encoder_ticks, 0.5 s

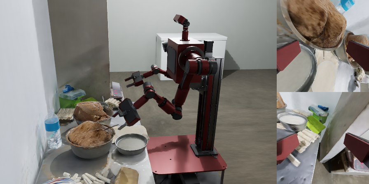R joints 75 -65 -79 -126 18 44 -8, 394 -435 199, 93 -2 -37, 10 -95 30, 92. L joints -94 -118 96 -134 16 93 -23, 504 330 190, 70 -17 -69, 33 -78 53, 92. Camera 522 1775 917, -10 -93 -34, -99 11 0
2897,1305,1144,614,2254,2548,1954,92,982,701,3146,521,2227,3110,1789,92

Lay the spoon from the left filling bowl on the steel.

2896,1307,1143,619,2254,2542,1954,92,981,708,3134,573,2210,3064,1784,29
